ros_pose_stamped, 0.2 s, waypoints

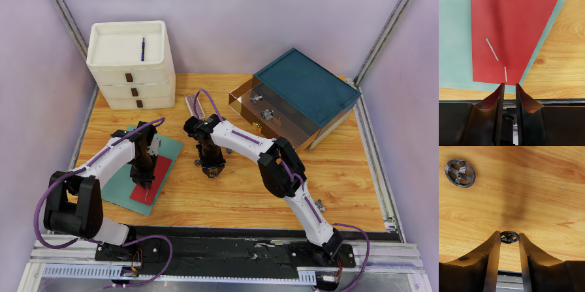R 269 48 28, 3 6 -100, 26 -96 -5, 24. L 206 266 56, 5 1 -100, -8 -100 -1, 12. Camera -164 1 957, 51 2 -86, 3 -100 -1
right_pose: {position: {x: 0.2687, y: 0.0478, z: 0.0276}, orientation: {x: -0.991, y: -0.130, z: -0.016, w: 0.026}}
right_gripper: {position: 0.0243}
left_pose: {position: {x: 0.2057, y: 0.2661, z: 0.0565}, orientation: {x: -0.999, y: 0.039, z: -0.027, w: 0.006}}
left_gripper: {position: 0.0121}

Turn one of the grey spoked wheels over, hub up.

right_pose: {position: {x: 0.2614, y: 0.0365, z: 0.0141}, orientation: {x: -0.991, y: -0.130, z: 0.003, w: 0.005}}
right_gripper: {position: 0.0175}
left_pose: {position: {x: 0.2022, y: 0.2707, z: 0.0463}, orientation: {x: -0.999, y: 0.027, z: -0.012, w: 0.039}}
left_gripper: {position: 0.0108}
